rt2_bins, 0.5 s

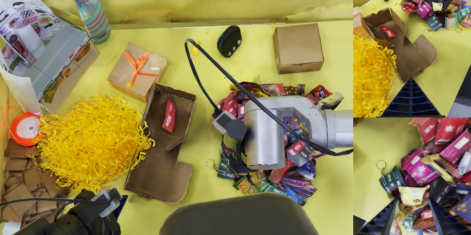R 242 -164 62, 0 -1 -100, 57 -82 0, 63. L 192 137 99, 39 -63 -67, -85 -52 0, 0. Camera 146 26 1122, 20 -3 -98, -15 -99 0

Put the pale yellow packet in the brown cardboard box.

0 128 128 127 128 128 127 178 128 128 128 128 128 128 255
